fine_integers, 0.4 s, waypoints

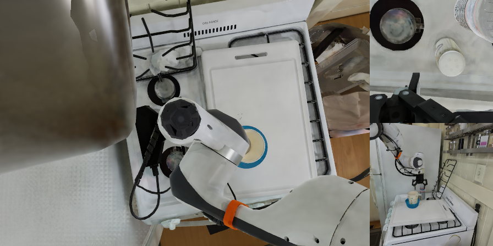R 555 256 146, 0 0 -100, 99 -17 0, 87. Camera 507 261 1095, 6 -2 -100, -38 -92 -1
55495,25607,14615,-24025,-20219,-89,8700

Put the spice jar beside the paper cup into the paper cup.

55444,25584,14400,-24040,-20206,-65,8413
